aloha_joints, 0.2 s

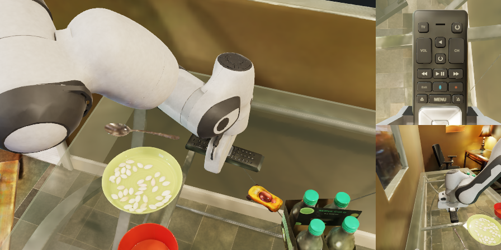R joints -4 52 23 -97 -29 142 -67, 632 190 17, 0 0 -100, 56 83 0, 42. Camera 423 -406 801, 13 66 -74, 98 -19 0
[-0.076, 0.906, 0.396, -1.686, -0.514, 2.483, -1.165, 0.54]

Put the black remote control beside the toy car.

[-0.076, 0.907, 0.396, -1.686, -0.514, 2.485, -1.165, 0.00]
